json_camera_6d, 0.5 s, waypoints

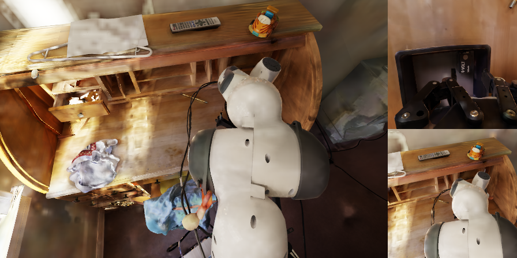R 220 -104 923, -12 33 94, -15 -94 31, 44. Camera 1026, 0 -49 -87
{"arm": {"position": [0.220, -0.104, 0.923], "rotation": [-0.982, 0.099, -0.162, -0.145, -0.939, 0.311], "gripper": 0.044}}

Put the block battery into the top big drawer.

{"arm": {"position": [0.219, -0.097, 0.974], "rotation": [-0.989, 0.078, -0.128, -0.117, -0.934, 0.337], "gripper": 0.044}}
